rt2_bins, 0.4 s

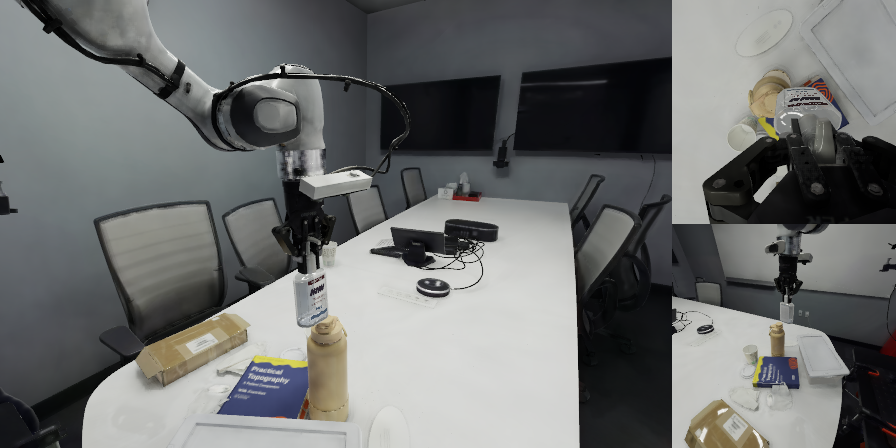R 572 -165 398, 1 -3 -100, -98 22 -2, 27. Camera 111 -532 638, 81 53 -26, 55 -84 -1

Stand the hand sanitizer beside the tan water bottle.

0 132 90 123 128 128 142 255
